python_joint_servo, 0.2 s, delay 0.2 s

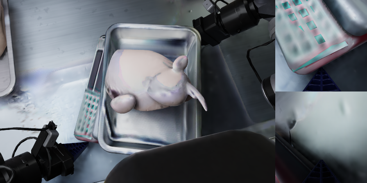R joints -62 -42 26 -26 -100 84 -92, 485 -222 24, 15 68 -72, -23 -68 -69, 0. L joints 17 35 7 -124 85 70 132, 244 145 25, 29 -78 -55, -76 -54 36, 0. Camera 140 15 767, 29 -7 -95, -23 -97 0
right.servo_j([-1.080, -0.738, 0.455, -0.460, -1.739, 1.468, -1.611])
right.gripper.move(0.000)
left.servo_j([0.300, 0.614, 0.118, -2.167, 1.487, 1.229, 2.304])
left.gripper.move(0.000)

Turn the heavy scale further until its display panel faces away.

right.servo_j([-0.981, -0.768, 0.422, -0.604, -1.777, 1.468, -1.497])
left.servo_j([0.241, 0.602, 0.090, -2.140, 1.470, 1.232, 2.287])
